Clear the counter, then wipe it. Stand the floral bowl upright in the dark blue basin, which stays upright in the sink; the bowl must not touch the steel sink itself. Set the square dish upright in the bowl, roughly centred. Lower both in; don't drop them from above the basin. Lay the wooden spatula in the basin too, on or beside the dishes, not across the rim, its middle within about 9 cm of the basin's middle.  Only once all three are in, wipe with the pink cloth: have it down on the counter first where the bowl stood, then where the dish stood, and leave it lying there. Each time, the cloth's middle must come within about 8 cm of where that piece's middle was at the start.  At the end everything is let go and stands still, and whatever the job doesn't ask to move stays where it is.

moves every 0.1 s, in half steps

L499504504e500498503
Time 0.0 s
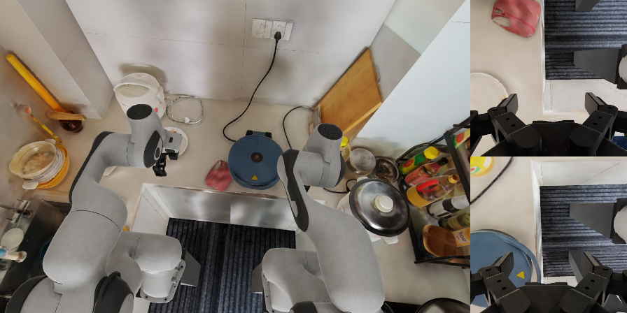C561 R570725351498600497488497401085e557638235 L439722366502600502490502400085e427639248

L497512518503498500500e504492515
L493526535504496501500e506484532
L488540552507496500500e510478550
L486550562509494502500e510474563
L479558567510494500500e511474571
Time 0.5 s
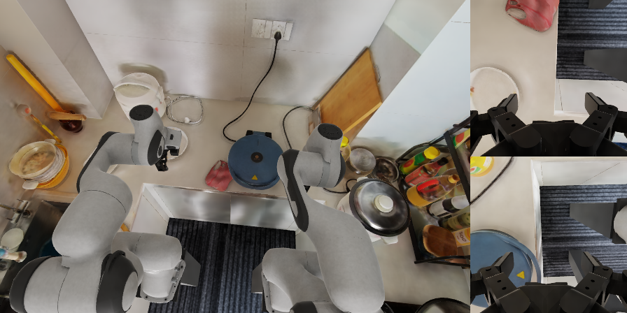C561 R570725351498600497488497401085e557638235 L436730377501600508495508400085e429635258

L478568569512494501500e511476581
L474574571513492500500e509480590
L472578567513492500500e507484593
L468578561514492501500e505490596
L470578553514492501500e501496594
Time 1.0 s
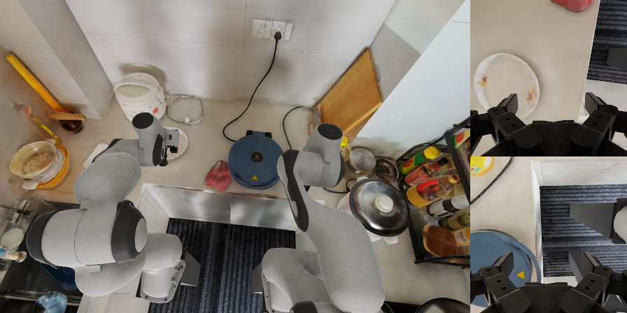C561 R570725351498600497488497401085e557638235 L429748393500598519501519402085e431630279

L470578543513492502500e498502592
L471572535512494501500e496506588
L473564529512494501500e495510579
L474556521510494500500e494512568
L482546514507496500500e493512555
